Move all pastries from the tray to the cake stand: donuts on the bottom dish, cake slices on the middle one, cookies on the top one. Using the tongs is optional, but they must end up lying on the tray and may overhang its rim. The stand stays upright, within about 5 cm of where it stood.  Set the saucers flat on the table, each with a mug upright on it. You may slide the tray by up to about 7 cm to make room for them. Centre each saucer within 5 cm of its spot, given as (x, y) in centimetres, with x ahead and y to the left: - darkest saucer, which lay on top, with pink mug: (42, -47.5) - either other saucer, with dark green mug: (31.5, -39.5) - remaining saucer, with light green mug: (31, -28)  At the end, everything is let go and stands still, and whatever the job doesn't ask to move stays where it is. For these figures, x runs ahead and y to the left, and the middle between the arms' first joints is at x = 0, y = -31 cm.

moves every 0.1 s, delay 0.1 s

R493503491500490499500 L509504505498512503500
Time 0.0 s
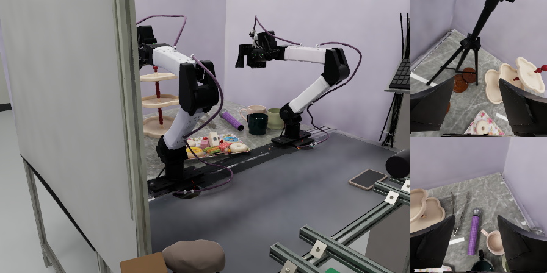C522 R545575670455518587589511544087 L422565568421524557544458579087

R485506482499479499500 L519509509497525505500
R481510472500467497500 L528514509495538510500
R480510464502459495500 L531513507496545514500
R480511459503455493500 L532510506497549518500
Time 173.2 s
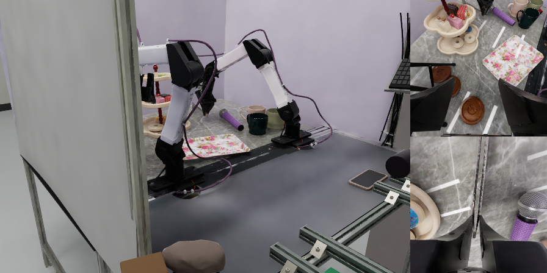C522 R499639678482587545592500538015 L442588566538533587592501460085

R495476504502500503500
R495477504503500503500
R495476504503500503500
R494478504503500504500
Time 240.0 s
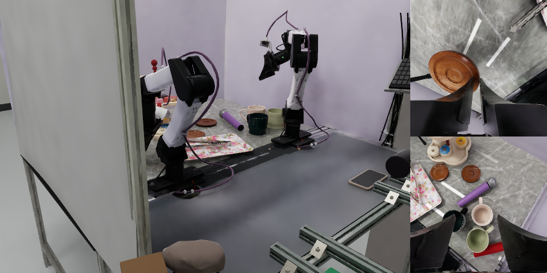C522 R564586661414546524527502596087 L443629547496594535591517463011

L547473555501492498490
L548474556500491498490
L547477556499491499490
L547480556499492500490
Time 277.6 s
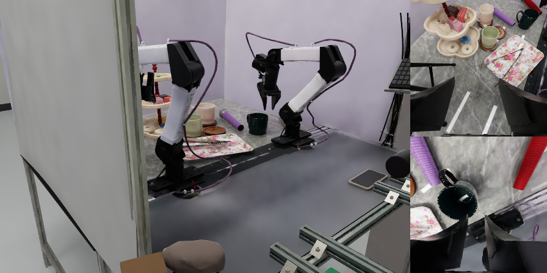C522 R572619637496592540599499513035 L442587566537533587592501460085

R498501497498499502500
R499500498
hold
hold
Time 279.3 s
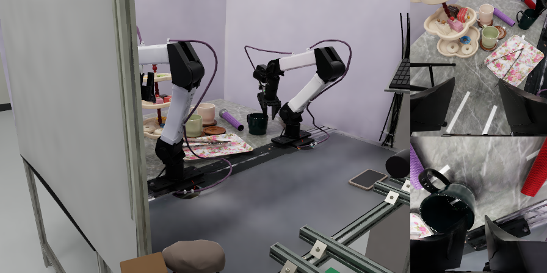C522 R573631637495593536599500514036 L442587566537533587592501460085

R494499506502500502465
R494499506502500502465
R495499505502500502476
R497499503
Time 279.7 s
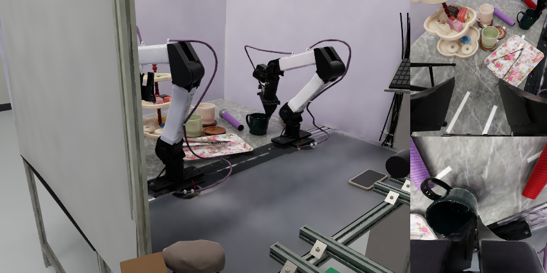C522 R572631638493593537599501515005 L442587566537533587592501460085

R497499503501500501495
R498499504501501501495
R499490502
R500481500500500500495
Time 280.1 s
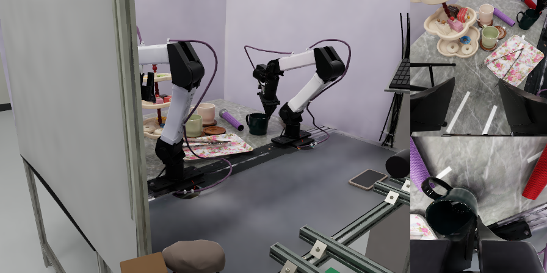C522 R572631638493592537599501515005 L442587566537533587592501460085

R500468500
R499457501501500500496
R498457502
R501464499
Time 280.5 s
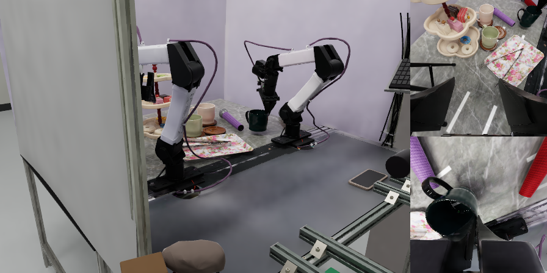C522 R571625639493592537599501515005 L442587566537533587592501460085

R505478496
R506486494
R505490496
R503490498
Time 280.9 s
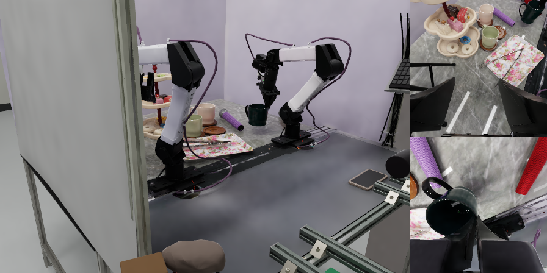C522 R571620639493593537599501515005 L442587566537533587592501460085

R502489499
R501489500
R501490500
R501494500
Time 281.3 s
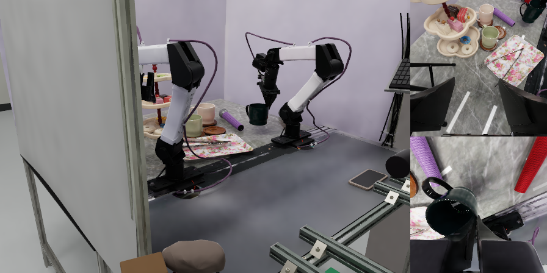C522 R571619639494593537599501515005 L442587566537533587592501460085

R501497500
hold
hold
hold
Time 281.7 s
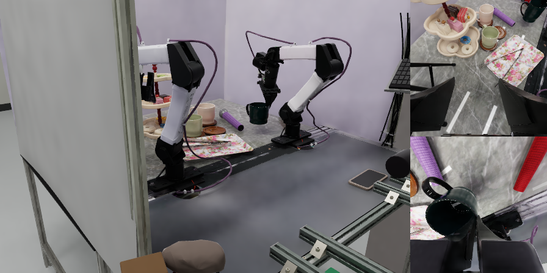C522 R571618639494593537599501515005 L442587566537533587592501460085

hold
hold
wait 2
R481496498500497501496
R463493495500494502496
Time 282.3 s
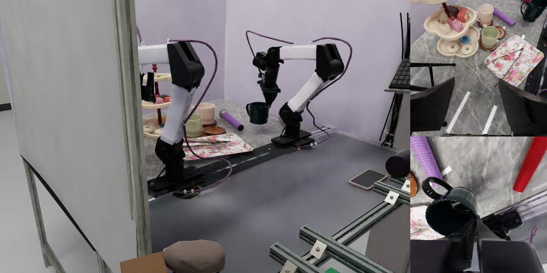C522 R571617639494592538599500515005 L442587566537533587592501460085

R436490495500488502496
R420491497500486502496
R412499507500487501496
R407505517502488503496
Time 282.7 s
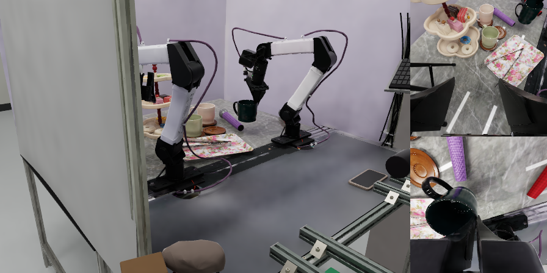C522 R553614636488593535595500532005 L442587566537533587592501460085

R415510523503490504496
R421512525503490504496
R437518520503491504496
R450522517502492503496
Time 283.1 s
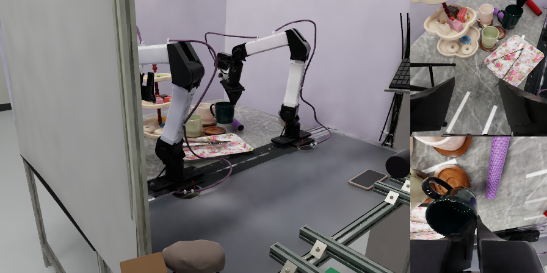C522 R528617641485593533591500541005 L442587566537533587592501460085

R471525510502494502496
R484524506501495501496
R491516503501496502496
R496512502501497501496
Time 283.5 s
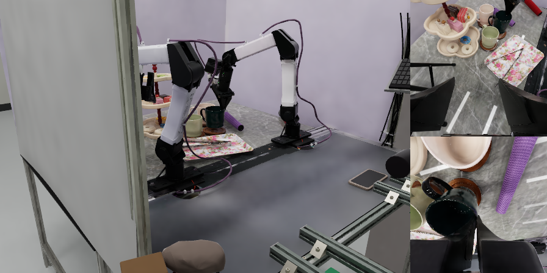C522 R519623645482592534590501544005 L442587566537533587592501460085

R501512499500497499496
R504513498499497498496
R505513498499497498496
R505513498499497498496
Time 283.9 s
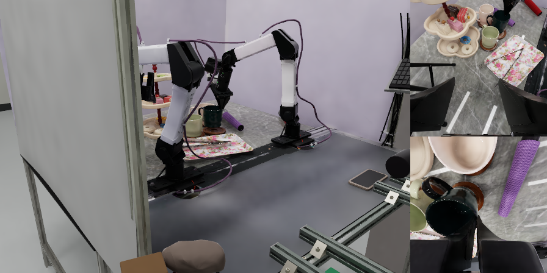C522 R517623645480591535589503545005 L442587566537533587592501460085

R505511498499498498496
R502506499
R499502500
hold
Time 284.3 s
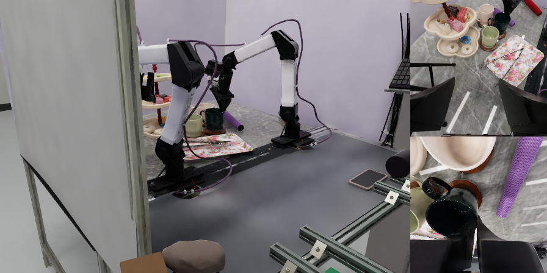C522 R519626645481592534588501547005 L442587566537533587592501460085

hold
R501501499
R501501499
hold
hold
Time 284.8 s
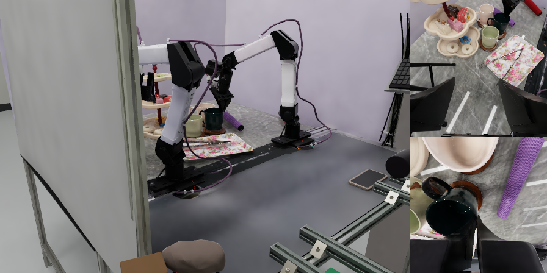C522 R518626645480592534588501547005 L442587566537533587592501460085

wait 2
R502503498
R502506497
R503508497
R501508498
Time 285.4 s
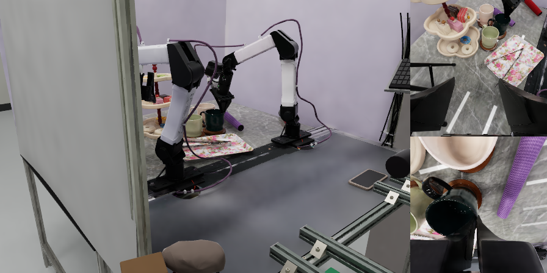C522 R519628644481592533588501547005 L442587566537533587592501460085

R498504499
R496500500
R496499500501500501526
R497499500500500501526
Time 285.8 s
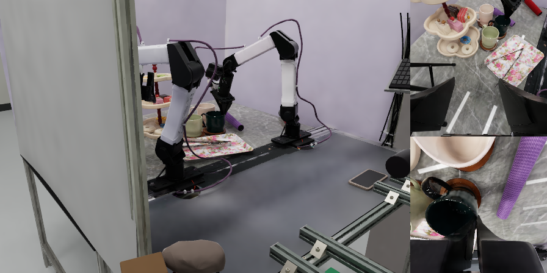C522 R520629644482592533588501547006 L442587566537533587592501460085

R498499499500500501523
hold
hold
hold
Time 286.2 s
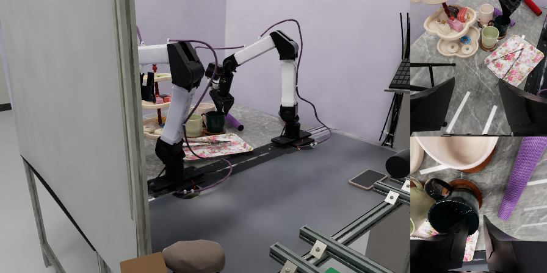C522 R519629644480592533588502547030 L442587566537533587592501460085

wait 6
R501487500
R502475500
R512458504504492502506
R520443509508483506506
R537439513512472513517
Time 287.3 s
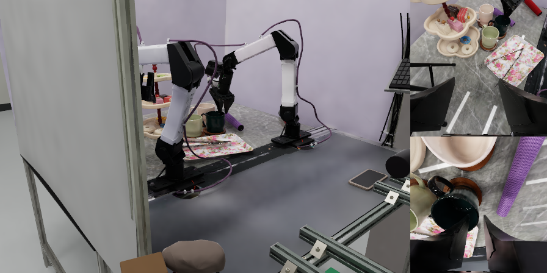C522 R520624644480592533587501549033 L442587566537533587592501460085

R549442517515464518513
R556453517517459520521
R549456515519455523513
R541456515521453525521
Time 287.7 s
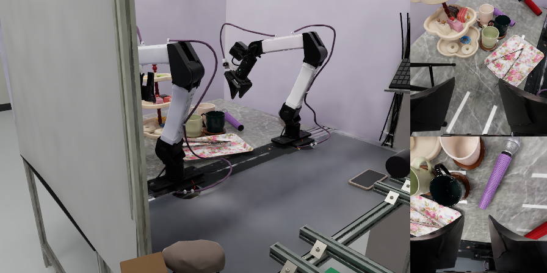C522 R537606648455581536572509569055 L442587566537533587592501460085

R539456514523453526513
R538460514523458523518
R537465510520462520510
R528471506516469515512
